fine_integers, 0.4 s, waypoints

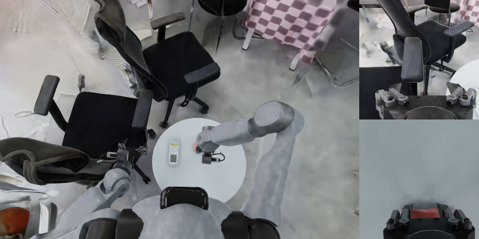R 407 -122 15, 13 -1 -99, 3 100 0, 49. L 415 217 172, 80 -10 -60, -15 -99 -4, 90. Camera -4 9 1279, 43 0 -90, 1 -100 0
40737,-12151,1474,472,30135,-96,4878,41550,21733,17199,27644,-2336,13961,8980

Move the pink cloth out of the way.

45570,-11575,1599,530,29921,-45,4842,41550,21733,17199,27644,-2336,13961,8980
